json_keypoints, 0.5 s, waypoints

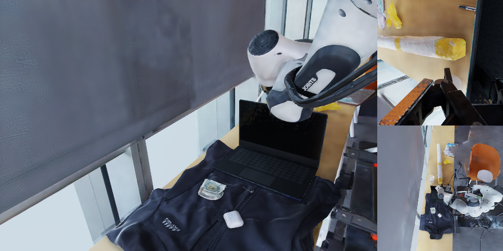R 568 -192 212, 3 -73 -69, -1 69 -73, 41. Camera 338 604 514, 58 -71 -41, -79 -60 -7
{"arm": {"points": [564.7, -105.0, 294.2, 568.5, -213.0, 233.9, 568.2, -171.4, 189.8]}}

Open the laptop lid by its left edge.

{"arm": {"points": [558.0, -123.2, 296.6, 562.7, -229.2, 232.7, 561.0, -186.3, 190.1]}}
